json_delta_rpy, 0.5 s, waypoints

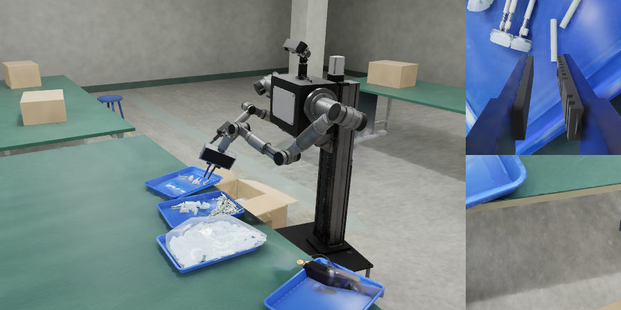R 312 -409 111, 77 -1 -64, 0 -100 2, 92. L 411 -165 56, 30 -40 -87, -88 23 -41, 14. Camera 942 1677 864, -32 -88 -34, -94 34 0

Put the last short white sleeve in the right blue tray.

{"left": {"position": {"x": 18.6, "y": 86.5, "z": 35.0}, "rotation": {"roll": 2.4, "pitch": 19.8, "yaw": 40.4}, "grip": 0.25}}
